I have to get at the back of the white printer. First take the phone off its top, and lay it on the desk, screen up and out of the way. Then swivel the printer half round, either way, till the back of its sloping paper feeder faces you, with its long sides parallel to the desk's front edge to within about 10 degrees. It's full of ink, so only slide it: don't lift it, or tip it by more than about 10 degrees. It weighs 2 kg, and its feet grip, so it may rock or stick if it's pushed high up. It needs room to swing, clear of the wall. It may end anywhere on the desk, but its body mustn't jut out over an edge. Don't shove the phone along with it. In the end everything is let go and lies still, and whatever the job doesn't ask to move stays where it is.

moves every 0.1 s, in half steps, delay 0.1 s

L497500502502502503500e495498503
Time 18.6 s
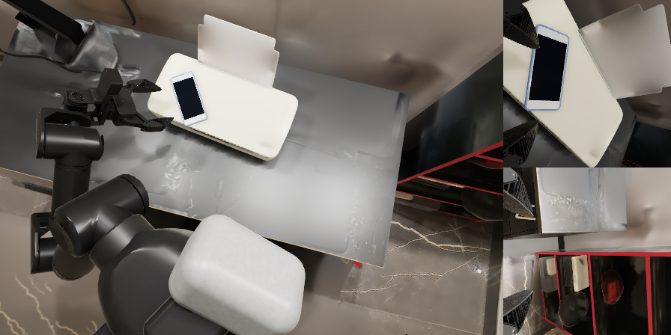C578 R603725195530559575593498464092e502706138 L443729345574559531541495409092e391706244

L488500507505506511500e480488513
L478502514507514524500e459476525
L470502520513522537500e442462540
L469498526517530543500e432448551
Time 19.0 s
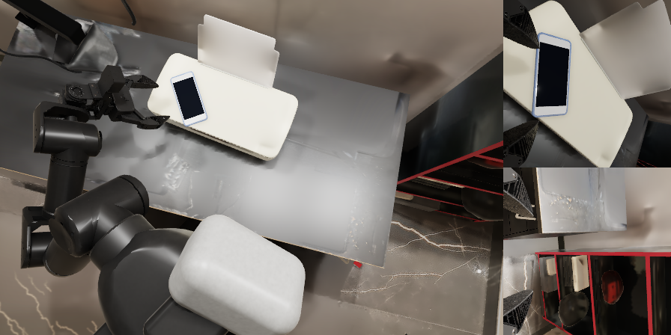C578 R603725195530559575593498464092e502706138 L439729348567569528533507406092e385701249

L472498527519536550500e428436563
L474498530520542556500e428422577
L485498530520550560500e435412589
L496500528519556561500e447406601
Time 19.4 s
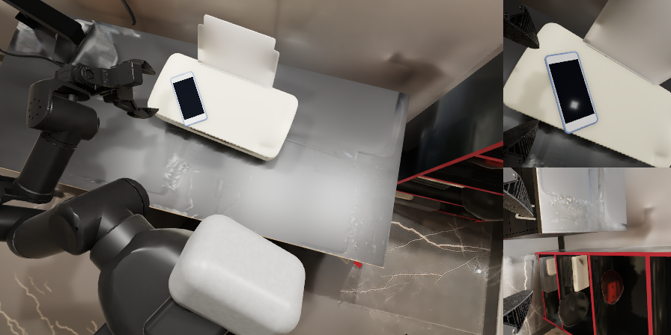C578 R603725195530559575593498464092e502706138 L434728355543587524497528404092e372687264

L510504524516560561500e463404609
L520510518516564561500e482404612
L532516511514566557500e499410610
L539524502511564552500e516420607
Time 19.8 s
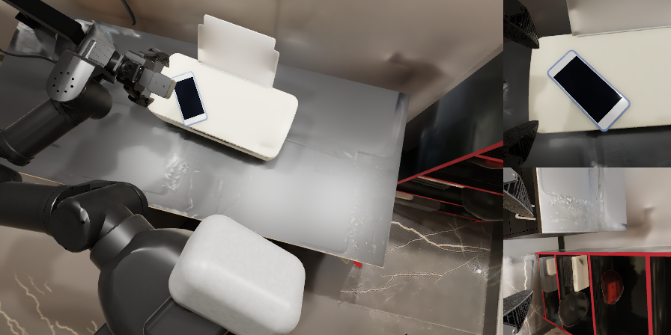C578 R603725195530559575593498464092e502706138 L438729359514596523444527422092e367669285

L545528496508562547500e529432602
L544532487504558542500e539444591
L540532485505550535500e541458575
L535530484502542527500e539470560
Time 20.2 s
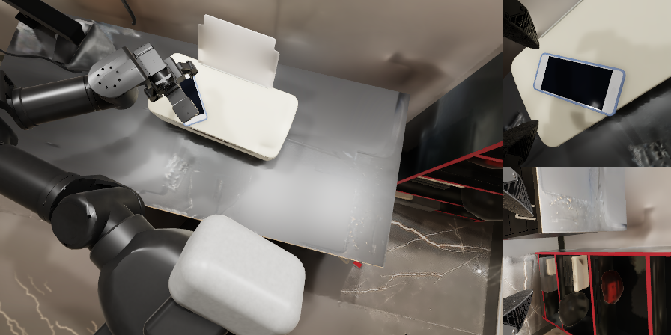C578 R603725195530559575593498464092e502706138 L447734358495596527412509454092e373657303

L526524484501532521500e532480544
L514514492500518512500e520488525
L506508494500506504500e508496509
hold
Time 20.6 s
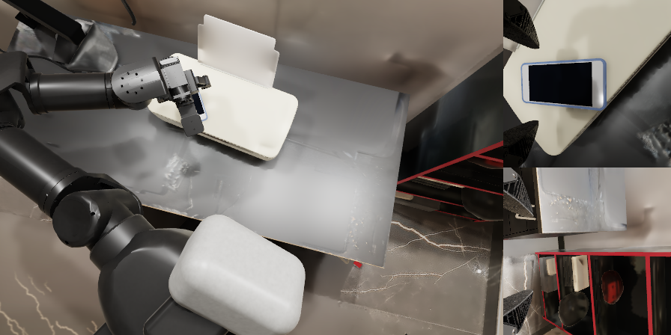C578 R603725195530559575593498464092e502706138 L450738356490595529406500467092e378654310

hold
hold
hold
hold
